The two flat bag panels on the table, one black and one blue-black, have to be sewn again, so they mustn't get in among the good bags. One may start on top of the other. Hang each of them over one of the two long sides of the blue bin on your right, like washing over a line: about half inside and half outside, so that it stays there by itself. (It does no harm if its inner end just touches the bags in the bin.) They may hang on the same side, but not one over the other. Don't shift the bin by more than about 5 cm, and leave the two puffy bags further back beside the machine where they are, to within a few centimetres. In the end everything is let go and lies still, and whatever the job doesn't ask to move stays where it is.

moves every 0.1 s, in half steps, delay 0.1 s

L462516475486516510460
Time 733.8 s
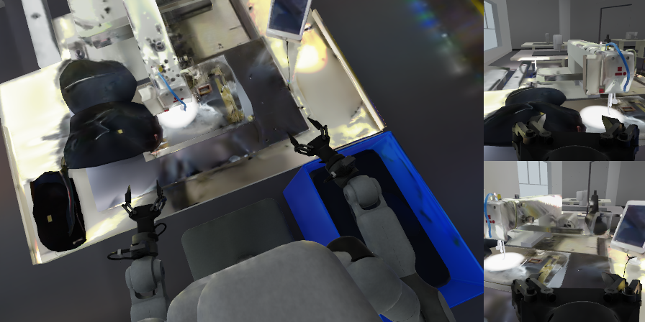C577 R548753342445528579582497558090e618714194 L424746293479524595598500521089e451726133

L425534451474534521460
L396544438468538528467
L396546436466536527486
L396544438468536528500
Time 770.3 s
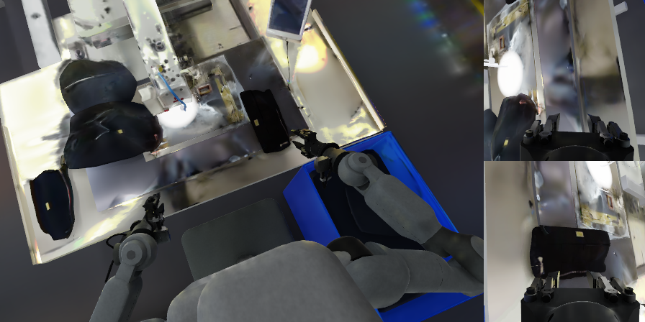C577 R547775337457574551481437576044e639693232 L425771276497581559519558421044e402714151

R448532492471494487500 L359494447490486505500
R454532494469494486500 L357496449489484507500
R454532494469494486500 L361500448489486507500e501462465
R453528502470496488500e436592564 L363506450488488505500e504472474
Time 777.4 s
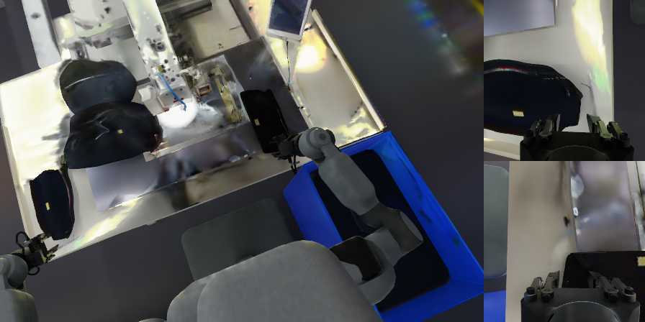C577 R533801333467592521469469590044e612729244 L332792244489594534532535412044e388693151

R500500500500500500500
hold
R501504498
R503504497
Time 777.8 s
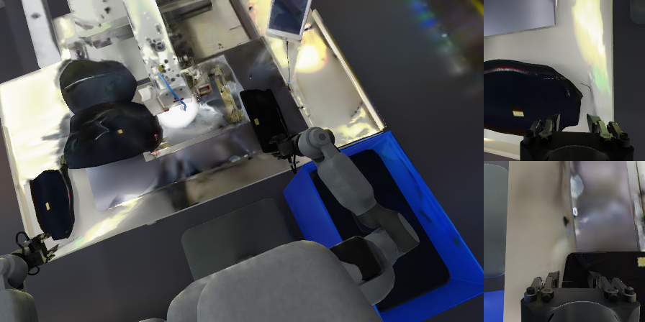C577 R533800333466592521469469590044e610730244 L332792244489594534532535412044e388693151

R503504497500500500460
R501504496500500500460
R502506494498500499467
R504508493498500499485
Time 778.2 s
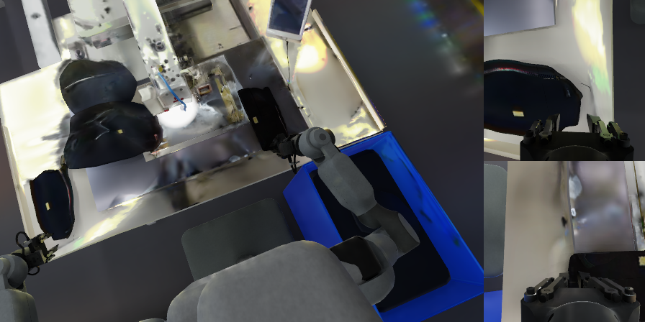C577 R533800334466592521469468589011e611730243 L332792244489594534532535412044e388693151

R502506494498500499489
R502506494498500499489
R501504496498500499489
R501504496
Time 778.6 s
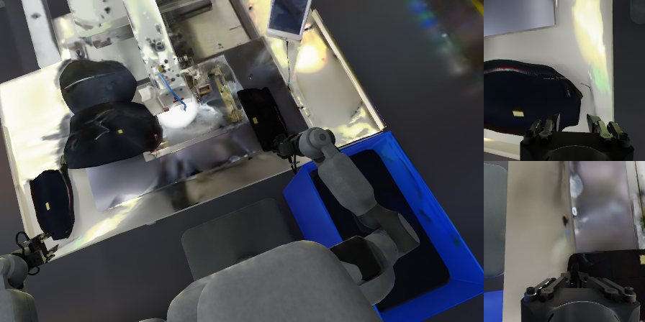C577 R533800334466592521469468590011e611730243 L332792244489594534532535412044e388693151

R501504496
R501502496
R501502498
R500500500
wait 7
R499458516523496499490
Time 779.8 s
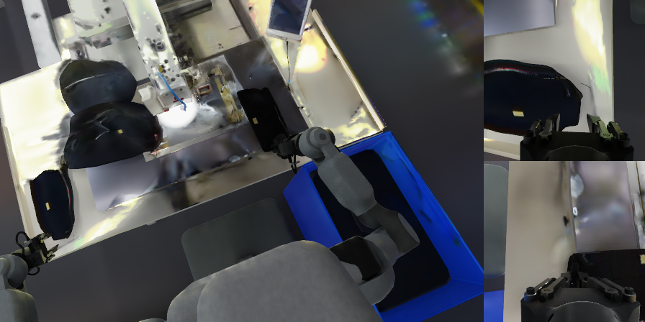C577 R533800333466592521469469590011e611730243 L332792244489594534532535412044e388693151

R498414533545494495490
R495388536554492496490
R495386536556490497490
R499388535553490498490e522484450
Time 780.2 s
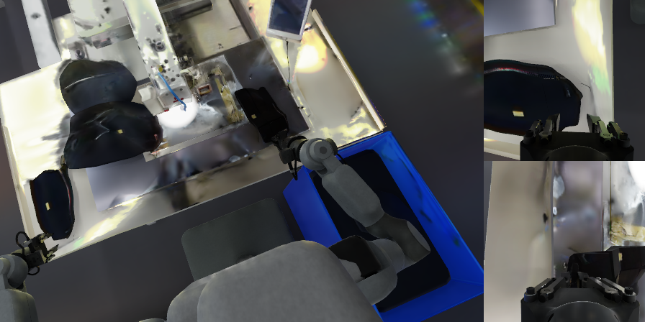C577 R533781342468580550464440572011e616726235 L332792244489594534532535412044e388693151

R498388533549490497490e516486455
R499386537539492502490
R500384540530490503490
R508378549529490501490
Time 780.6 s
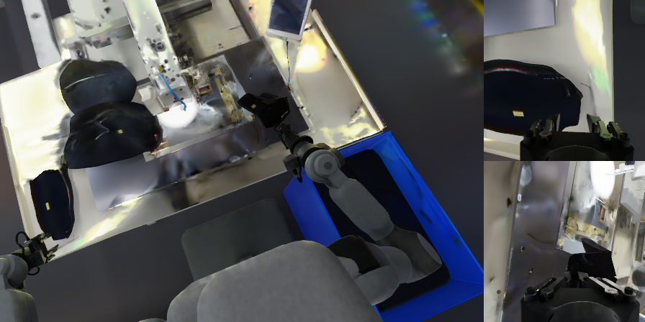C577 R533760350464563568459423550011e620723230 L332792244489594534532535412044e388693151

R507376550530490503490
R518380548530490503490
R530390545531490501490e527470494
R556408541519500500490
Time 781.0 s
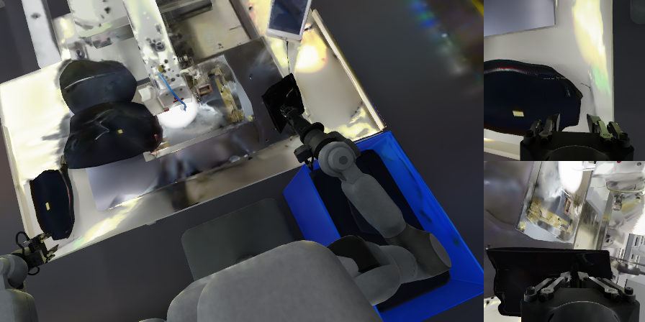C577 R535737360457548577458414529011e624719230 L332792244489594534532535412044e388693151

R579428535504508499490
R603438532498514499490
R621448530496518499490
R630456528495520496490
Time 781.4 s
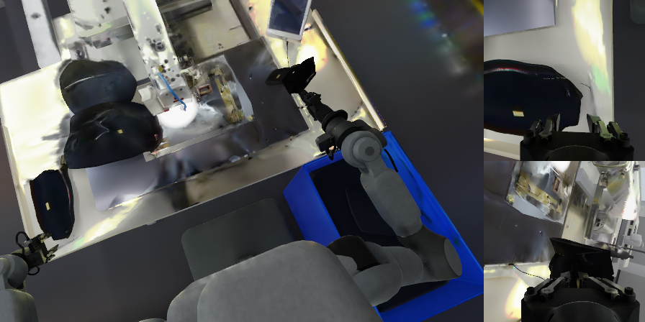C577 R555727365464550579460415535011e627715229 L332792244489594534532535412044e388693151

R632460527494520498490
R633462519494520498490
R635466511494520498490e513482485
R635472498498524499490e503492470
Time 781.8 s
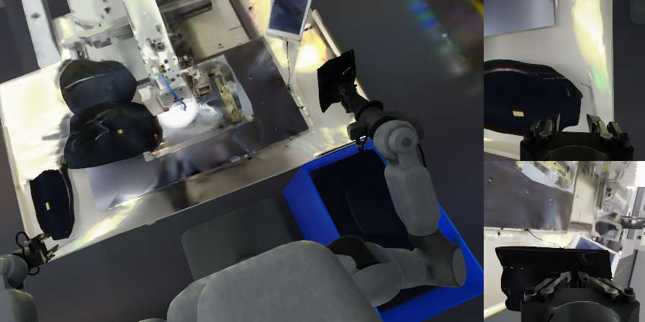C577 R582722368475556579465419546011e628714226 L332792244489594534532535412044e388693151

R639480491501530498490
R637490478502532501490
R637492472504534501490
R638496468502534501490
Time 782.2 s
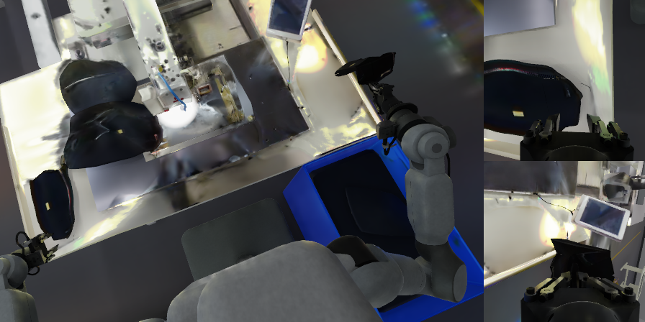C577 R611720364494556583475419553011e627714218 L332792244489594534532535412044e388693151

R638496468502532501490
R640494469502532501490
R639496466502534501490e495496469
R634496460502534501490e496494472
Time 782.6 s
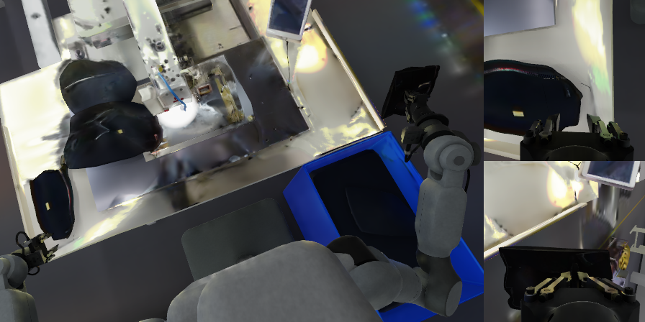C577 R639721357513556582489419557011e624716212 L332792244489594534532535412044e388693151

R631498455500532500490
R628502448496540505490
R624504440493548510490
R613504435492546512490
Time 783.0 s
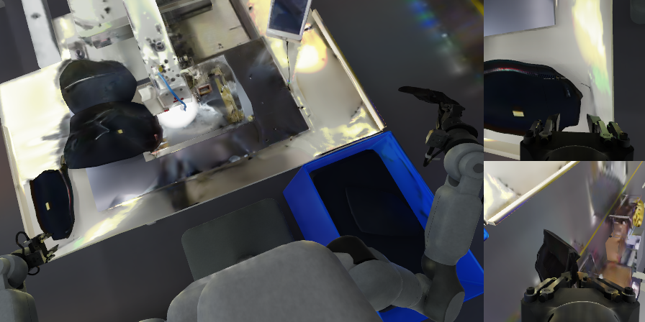C577 R666724344534561572510422562010e624715208 L332792244489594534532535412044e388693151

R610500436493546510490e523470499
R609502434493546510490e530456497
R607504433489544509490
R590518442491544510490
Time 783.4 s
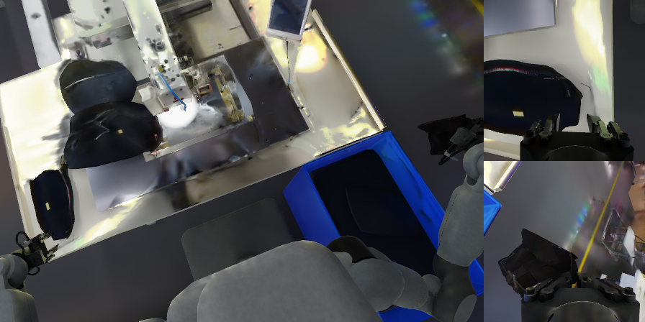C577 R688727328550570552538429559010e628710209 L332792244489594534532535412044e388693151

R573528456493540510490
R541552471493520508490e509484499
R523566480496506507490e497496482
R504586482496502507490
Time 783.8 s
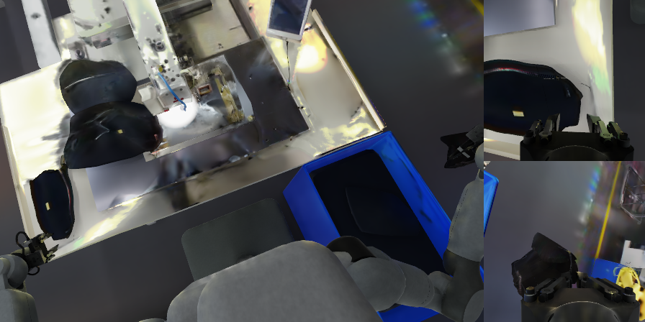C577 R698737320553575539553435554010e629708210 L332792244489594534532535412044e388693151

R491598489498502508490
R479604493497500510490
R481600494499502510490
R480600496499502510490
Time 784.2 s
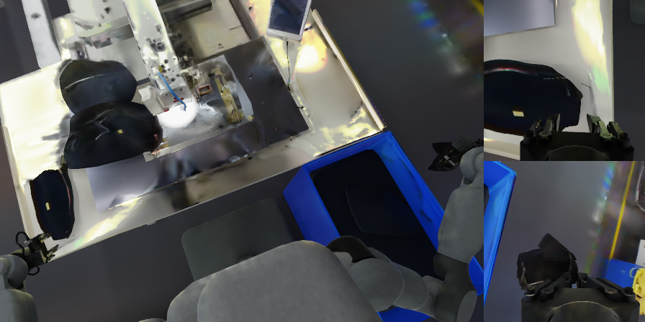C577 R696758318549579536557439555010e626712208 L332792244489594534532535412044e388693151

R480600496497502510490
R487558500
R494516506e488516505
R499492510e492510504
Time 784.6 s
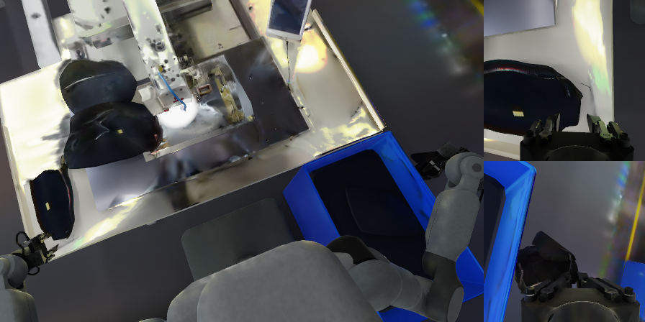C577 R693771316546582534560443556010e623716208 L332792244489594534532535412044e388693151

R500494508
R500492506
R500492506
R500492506
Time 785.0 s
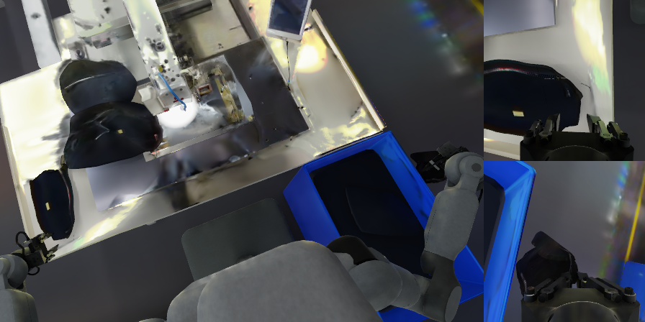C577 R693771317546582534561443555010e622717208 L332792244489594534532535412044e388693151

R501494504
R501496503
hold
hold
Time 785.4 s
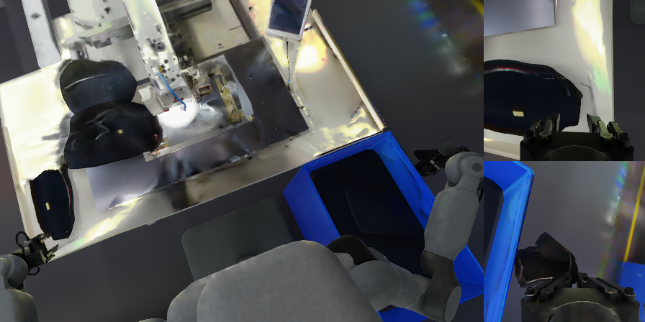C577 R693771317546582534561443555010e622717208 L332792244489594534532535412044e388693151

hold
hold
hold
hold
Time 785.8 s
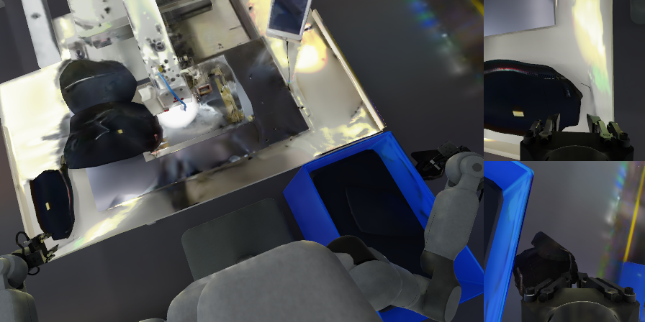C577 R693771317546582534561443555010e622717208 L332792244489594534532535412044e388693151

hold
hold
hold
hold
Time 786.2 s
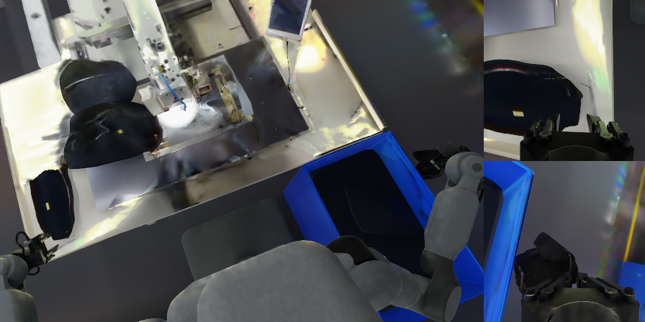C577 R693771317546582534561443555010e622717208 L332792244489594534532535412044e388693151

hold
hold
hold
hold
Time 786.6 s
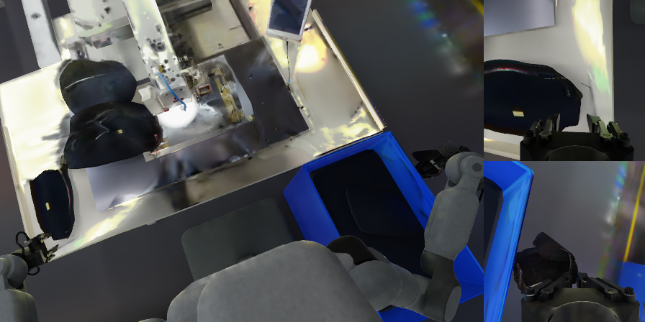C577 R693771317546582534561443555010e622717208 L332792244489594534532535412044e388693151

hold
hold
hold
hold
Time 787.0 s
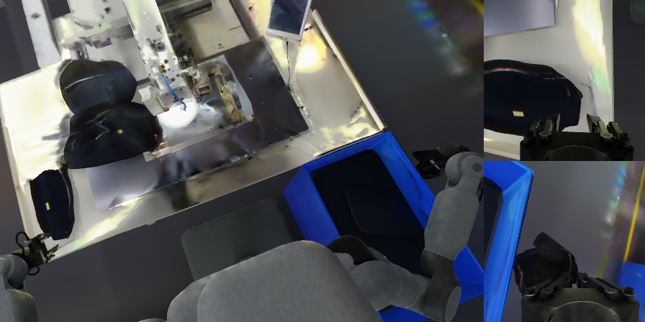C577 R693771317546582534561442555010e622717208 L332792244489594534532535412044e388693151

hold
hold
hold
hold
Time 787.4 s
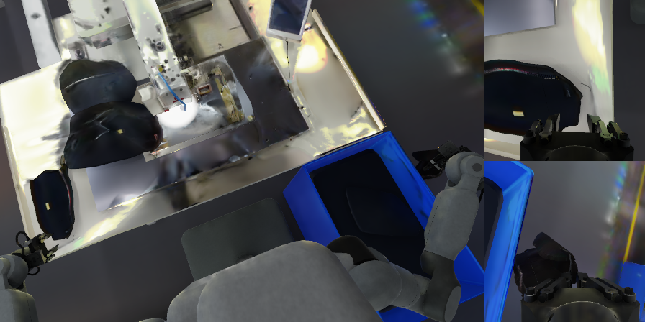C577 R693771317546582534561442555010e622717208 L332792244489594534532535412044e388693151

hold
hold
hold
hold
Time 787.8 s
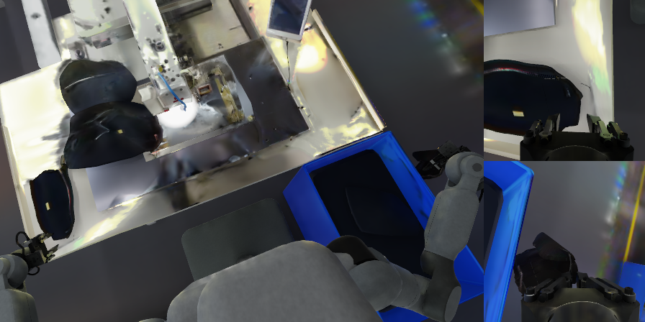C577 R693771317546582534561442555010e622717208 L332792244489594534532535412044e388693151

hold
hold
hold
hold
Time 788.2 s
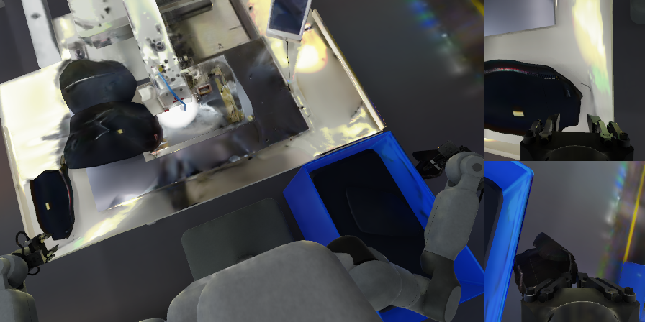C577 R693771317546582534560442555009e623716208 L332792244489594534532535412044e388693151

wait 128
Re514478488
Re529454480
R501502496e536440478
R501502496e538434480
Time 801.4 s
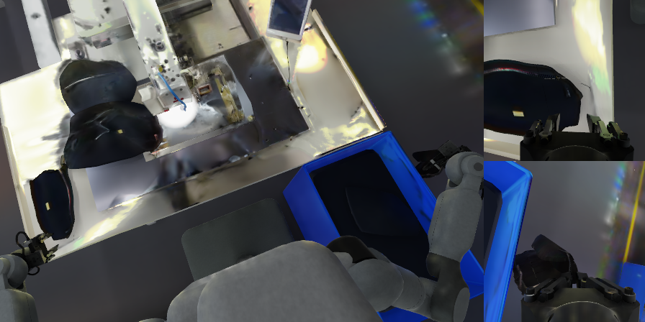C577 R693770318546581535561442555009e626711206 L332792244489594534532535412045e388693151

R501502496e539426483
R501502496e542418486
R500504494e541412490
R500504494e540410494
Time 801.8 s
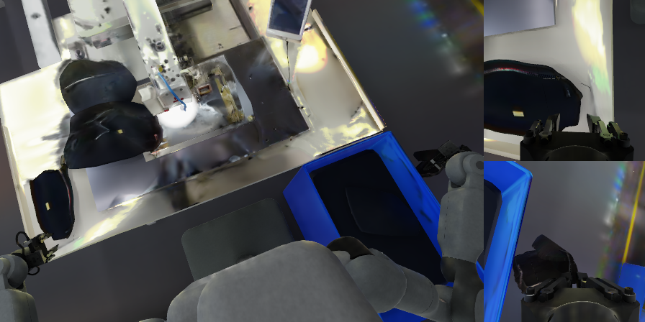C577 R693770318546581536560442555009e632699205 L332792244489594534532535412045e388693151

R500504494e538406499
R499504496e536404505
R500504494e534404511
R500504494e531404516
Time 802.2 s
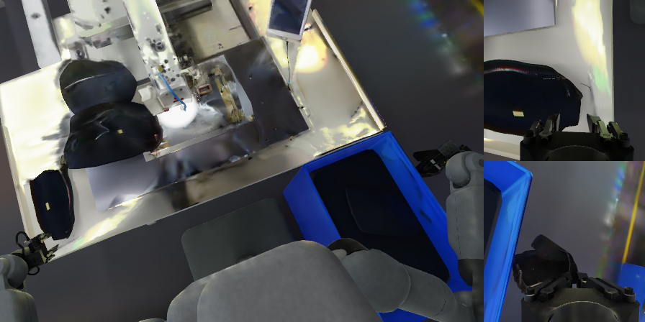C577 R693770318546581535560442555009e638686205 L332792244489594534532535412045e388693151

R500504494e527402521
R501504496e525404527
R501502496e521404532
R501502496e518406537
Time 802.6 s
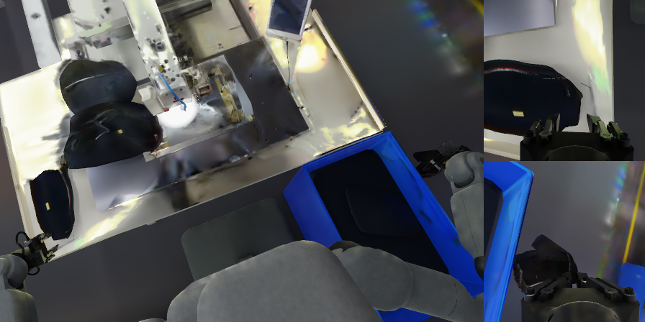C577 R693770318546582535560442555009e642672209 L332792244489594534532535412045e388693151

R501504496e514406542
R501506498e510410547
R501504496e507412550
R501504496e503412556
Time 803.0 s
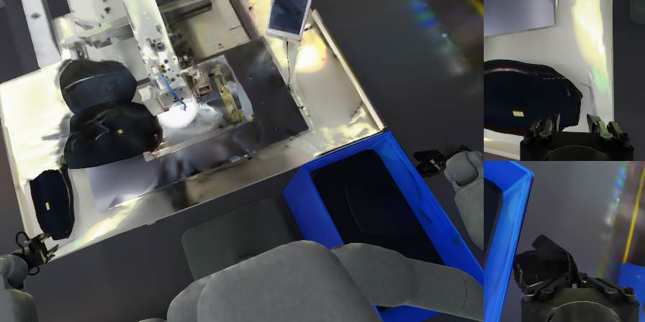C577 R693770318546582535560442556009e644659215 L332792244489594534532535412045e388693151

R501504496e500416561
R499506496e497420564
R499506496e494424567
R499506496e488426572
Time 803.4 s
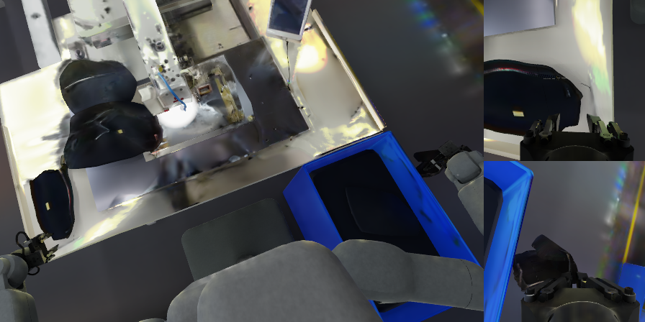C577 R694770317546582535560442556009e643647223 L332792244489594534532535412045e388693151

R499506497e485430575
R499506497e482436578
R499506497e479440579
R499504497
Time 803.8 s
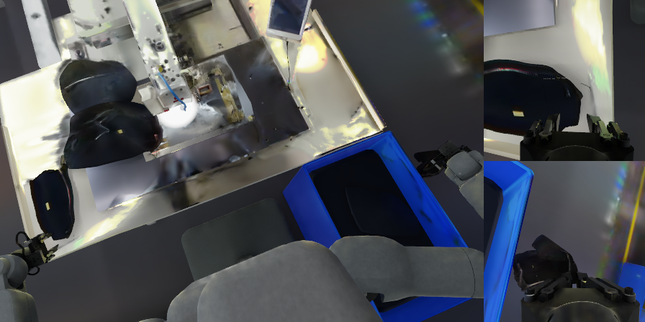C577 R694770317546582535560442556009e642638232 L332792244489594534532535412045e388693151

R499504497
R497502503
R496502505
hold
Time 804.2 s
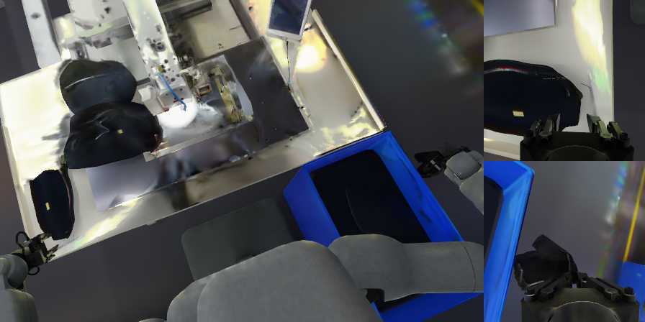C577 R693770317546582534560442555009e641635236 L332792244489594534532535412045e388693151

hold
hold
hold
hold
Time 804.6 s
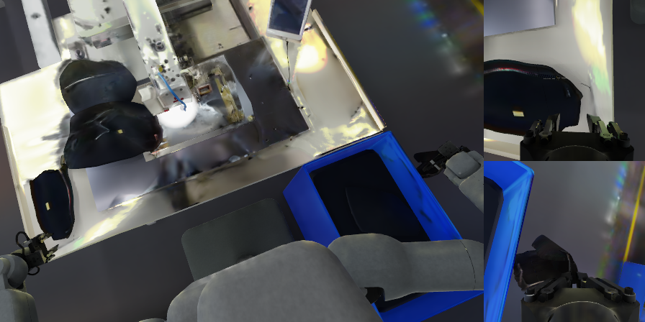C577 R693771317546582534560442555009e640635237 L332792244489594534532535412045e388693151

R504498501505514504491
R506496500508530507491
R507494504508536507491
R505494510510534507491
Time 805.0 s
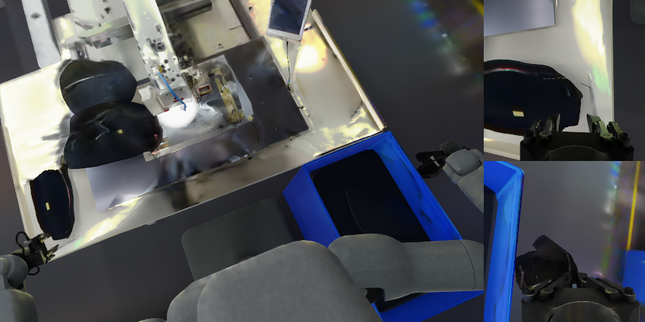C577 R694770316549582529571443541009e641636237 L332792244489594534532535412045e388693151

R505494512510534509491
R506494506510536509491e498504518
R507492511510534507491e497500524
R510494501506534506491
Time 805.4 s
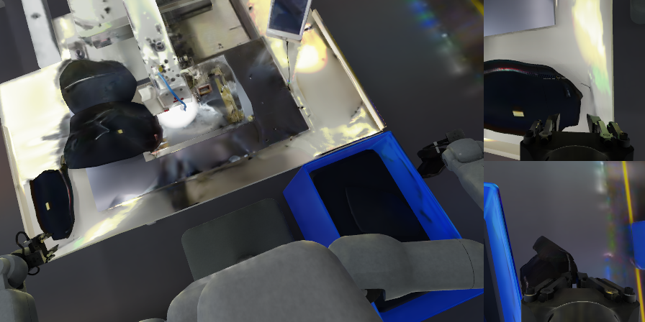C577 R694770317550584522583446517009e642639238 L332792244489594534532535412045e388693151

R510496501508534507491
R508494509510534507491
R506494506508536509491e496502526
R506494508508536509491e494496532
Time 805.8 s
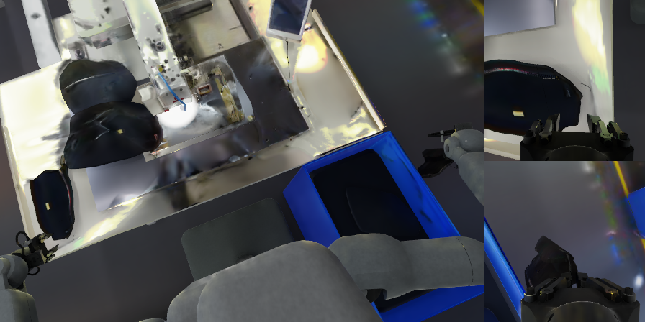C577 R695769317549586513587452490009e642641241 L332792244489594534532535412045e388693151

R510496503504518501491
R506498500
hold
hold
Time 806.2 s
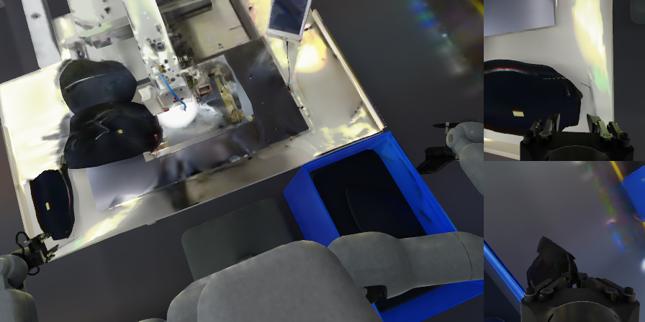C577 R696769317549586511586453483009e641640244 L332792244489594534532535412045e388693151

hold
hold
hold
hold
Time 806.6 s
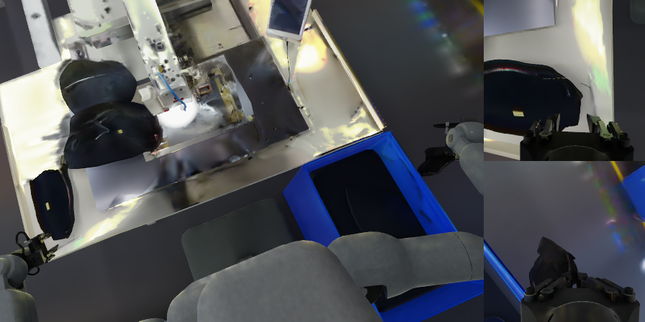C577 R696768317550586511586453483009e641640244 L332792244489594534532535412045e388693151

hold
hold
hold
hold
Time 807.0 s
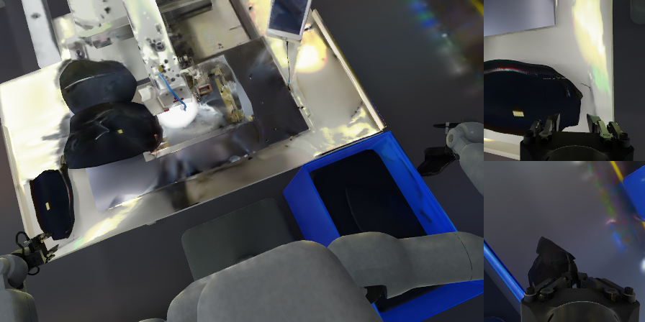C577 R696768317550586511586452483009e641640244 L332792244489594534532535412045e388693151

hold
hold
hold
hold
hold
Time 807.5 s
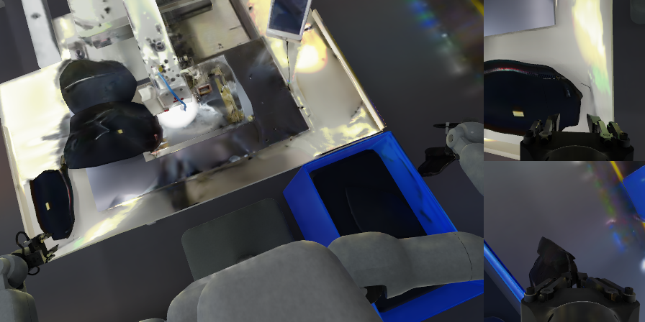C577 R696768317550586511586452483009e641640244 L332792244489594534532535412045e388693151

hold
hold
hold
hold
hold
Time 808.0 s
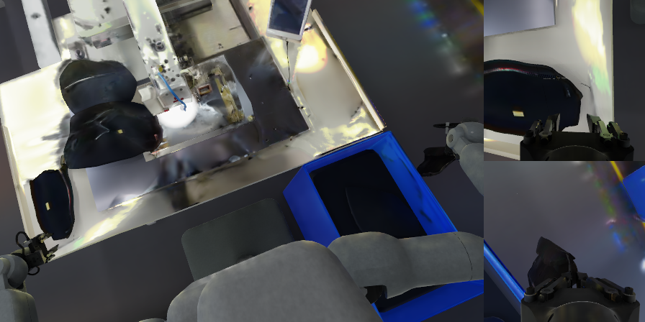C577 R696768317550586511586452483009e641640244 L332792244489594534532535412045e388693151

hold
hold
hold
hold
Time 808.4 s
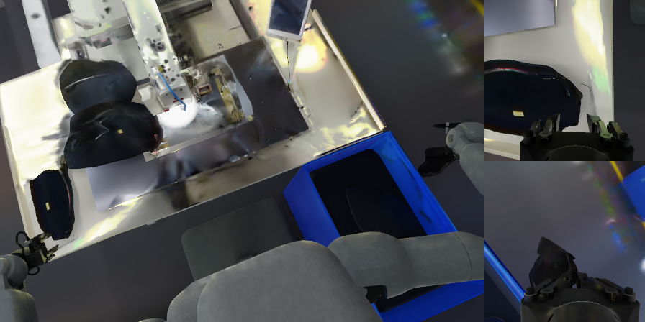C577 R696768317550586511586452483009e641640244 L332792244489594534532535412045e388693151

hold
hold
hold
hold
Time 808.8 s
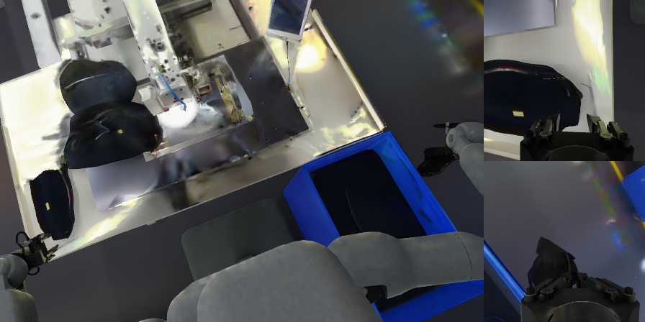C577 R696768317550586511586452483009e641640244 L332792244489594534532535412045e388693151

hold
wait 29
R474502496502502501491
R448504492506504502491
R433508492508502502491
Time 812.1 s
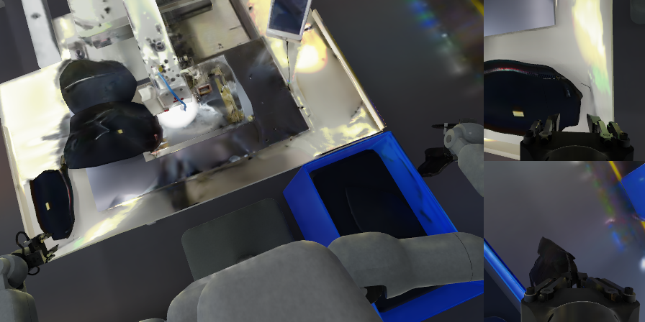C577 R691769316550586511586453480009e641639243 L332792244489594534532535412045e388693151

R436506490508502502491e492474500
R434506490506502502491e492474506
R439504487504502501491
R435508494510508503491
